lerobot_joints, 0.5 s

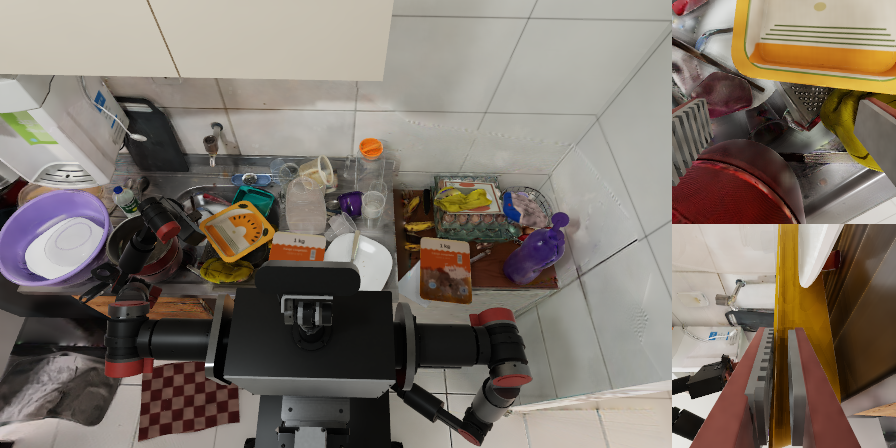R joints 79 -84 -142 -80 41 -29 46, 232 9 154, 84 54 0, 0 -1 -100, 7. L joints -116 -65 116 -136 -35 127 -4, 392 404 250, 29 -1 -96, -66 -73 -19, 70. Camera -166 -41 1321, 48 0 -88, 2 -100 1
{"right_j1.pos": 78.8, "right_j2.pos": -84.1, "right_j3.pos": -141.6, "right_j4.pos": -80.2, "right_j5.pos": 41.2, "right_j6.pos": -29.2, "right_j7.pos": 46.4, "right_grip.pos": 10, "left_j1.pos": -115.8, "left_j2.pos": -64.6, "left_j3.pos": 115.8, "left_j4.pos": -135.9, "left_j5.pos": -34.8, "left_j6.pos": 127.0, "left_j7.pos": -4.2, "left_grip.pos": 100}

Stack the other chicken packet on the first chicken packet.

{"right_j1.pos": 77.0, "right_j2.pos": -82.9, "right_j3.pos": -141.3, "right_j4.pos": -85.1, "right_j5.pos": 41.2, "right_j6.pos": -28.5, "right_j7.pos": 45.2, "right_grip.pos": 0, "left_j1.pos": -115.8, "left_j2.pos": -64.6, "left_j3.pos": 115.8, "left_j4.pos": -135.9, "left_j5.pos": -34.8, "left_j6.pos": 127.0, "left_j7.pos": -4.2, "left_grip.pos": 100}
